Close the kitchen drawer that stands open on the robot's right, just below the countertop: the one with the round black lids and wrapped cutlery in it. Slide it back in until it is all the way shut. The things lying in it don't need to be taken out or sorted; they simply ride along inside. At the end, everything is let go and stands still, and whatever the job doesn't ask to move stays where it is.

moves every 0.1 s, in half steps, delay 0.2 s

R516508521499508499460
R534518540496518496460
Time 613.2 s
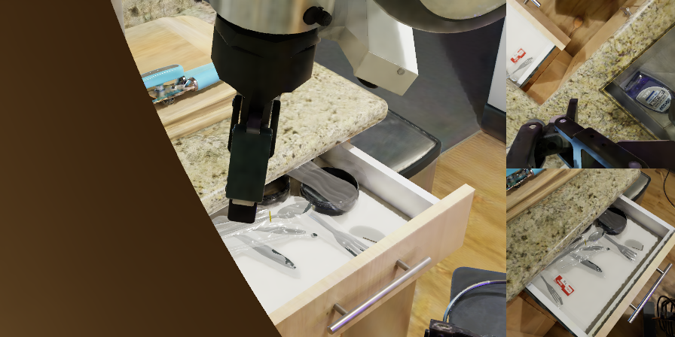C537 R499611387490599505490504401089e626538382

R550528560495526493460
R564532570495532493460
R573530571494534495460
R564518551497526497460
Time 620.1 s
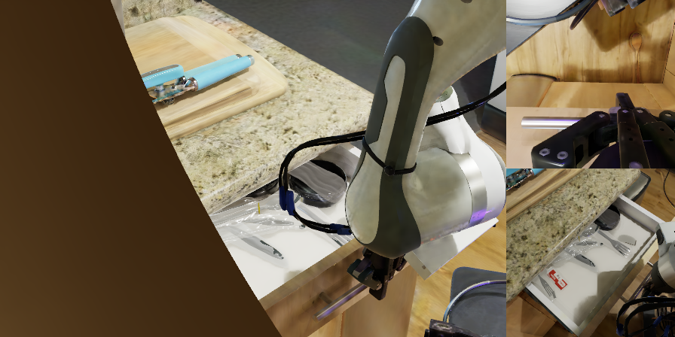C537 R542712455494600508425501434000e570547422

R434504559510502512500
R429504565512502514500
R423504571512502514500
R432504562510500512500
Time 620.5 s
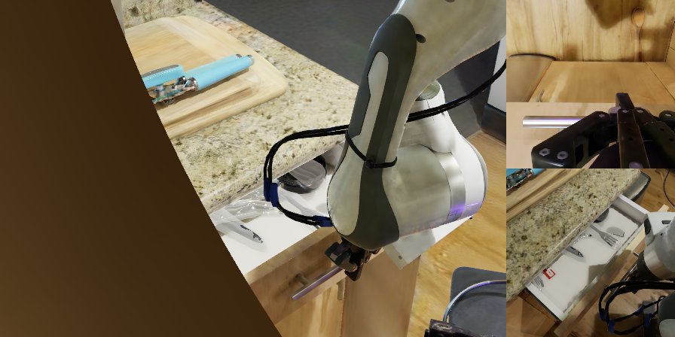C537 R536712463489599513425501434000e569550425

R425502569512500514500
R419502575513500515500
R429502562512500514500
R423502568513502515500
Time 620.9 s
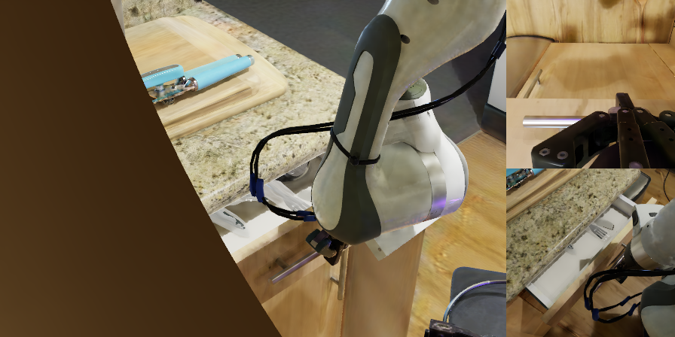C537 R529712471485597519425501434000e567553429

R419500572513502515500
R430500561510502512500
R427500564512502514500
R422498570515500516500
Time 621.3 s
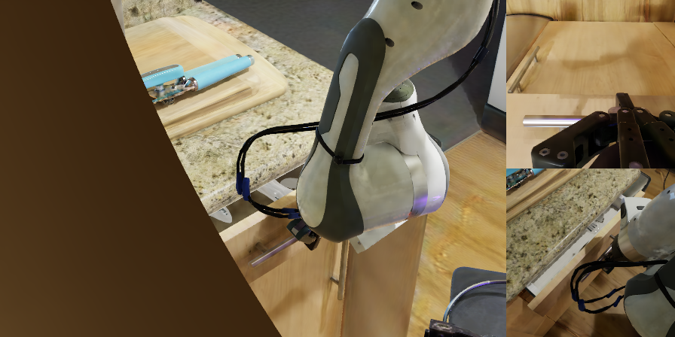C537 R522712479480595525425501434000e565557433

R430496561512500514500
R429494562510502515500
R432494559509502514500
R444494546506502511500
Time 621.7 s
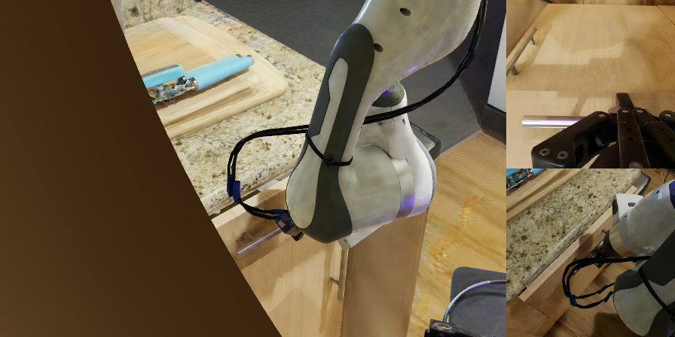C537 R516713486476592530425502434000e563561436

R448494539505502510500
R453498533503502508500
R463502520500502506500
R467506515
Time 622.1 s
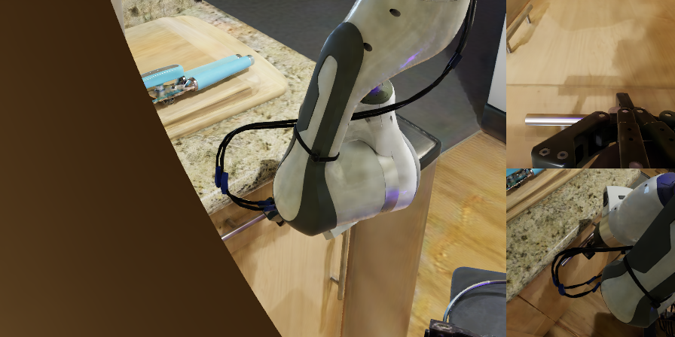C537 R511712492473590533425501434000e562563438

R463504520500502506500
R461500524
R461498524500502506500
R459496527502502507500
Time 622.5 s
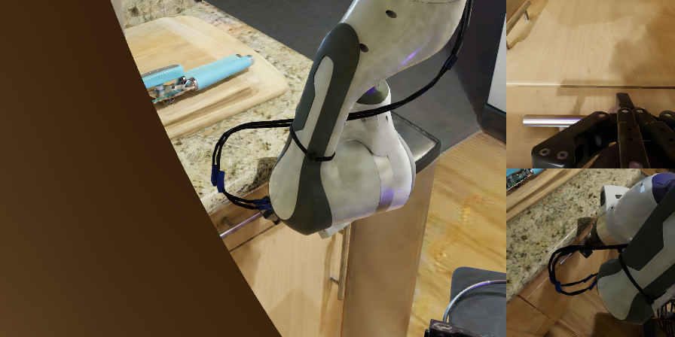C537 R510713493473590533425501434000e561564438

R455494531503500506500
R453492536503500506500
R452490537503500506500
R453488536503500506500
